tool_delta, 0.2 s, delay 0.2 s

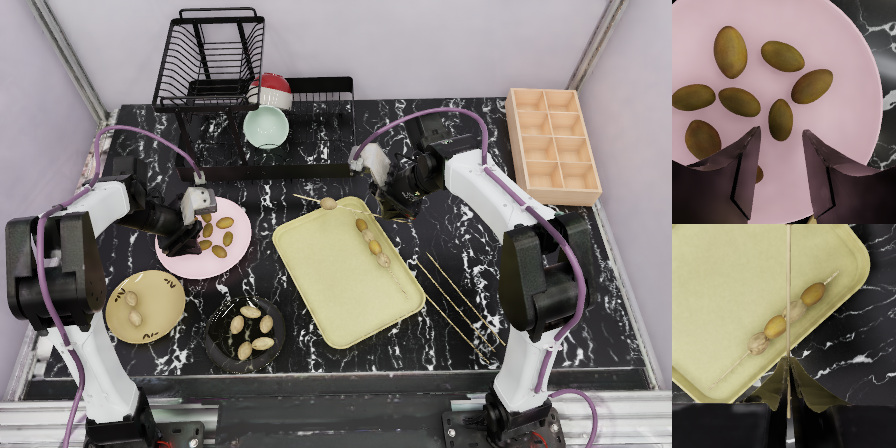R 87 827 537, -59 79 16, 26 0 97, 2. L -298 917 528, 61 76 20, 32 -1 -95, 34. Camera 956, -1 85 53, 100 1 0

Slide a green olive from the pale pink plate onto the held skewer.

R500500500500500500498 L489500510501500502500
